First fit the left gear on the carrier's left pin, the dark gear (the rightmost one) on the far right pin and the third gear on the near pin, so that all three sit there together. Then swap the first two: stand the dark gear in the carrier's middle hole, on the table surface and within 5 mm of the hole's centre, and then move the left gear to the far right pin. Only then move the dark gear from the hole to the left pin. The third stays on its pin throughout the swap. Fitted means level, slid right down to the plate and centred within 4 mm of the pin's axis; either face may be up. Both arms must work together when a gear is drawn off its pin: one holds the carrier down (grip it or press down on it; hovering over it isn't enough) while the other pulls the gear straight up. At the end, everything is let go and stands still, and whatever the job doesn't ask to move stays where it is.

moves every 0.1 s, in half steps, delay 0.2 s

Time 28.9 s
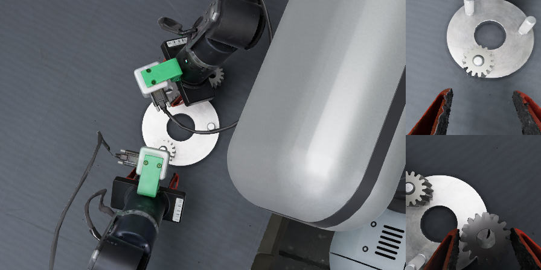C580 R486726310457589483462499593042 L484723276513581557598500478051

R501508497
R501508497
R498508496
R498506496
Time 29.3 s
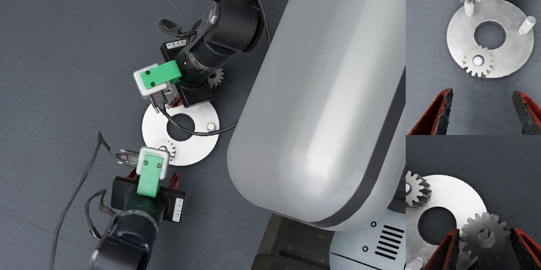C580 R486728310457589484462498593042 L484723276513581557598500478051

R500506496
R500504496
R501506497
R499506498
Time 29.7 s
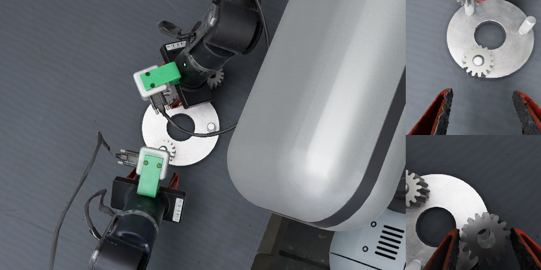C580 R486729310457589484462498593042 L484723276513581557598500478051

R501506497
R502508499
R500508500
R502510499
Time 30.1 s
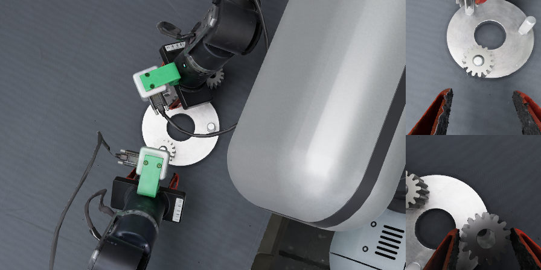C580 R485729310456588483462498592042 L483723276513581557598500478051

R503510501
R502506504
R503504503
R503504503
